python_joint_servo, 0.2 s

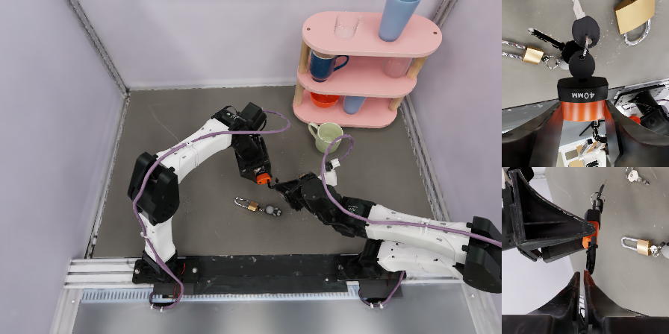R joints 61 56 31 -5 27 94, 199 -39 183, 77 46 -45, -30 -37 -88, 5. L joints -39 108 93 -61 16 -53, 254 7 145, -2 -34 -94, 21 -92 33, 43. Camera -171 15 975, 48 3 -88, -1 -100 -4
right.servo_j([1.071, 0.972, 0.535, -0.080, 0.476, 1.648])
right.gripper.move(0.005)
left.servo_j([-0.681, 1.889, 1.615, -1.073, 0.271, -0.924])
left.gripper.move(0.043)

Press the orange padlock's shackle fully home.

right.servo_j([1.066, 0.975, 0.559, -0.050, 0.479, 1.626])
left.servo_j([-0.680, 1.874, 1.618, -1.054, 0.241, -0.941])
left.gripper.move(0.000)
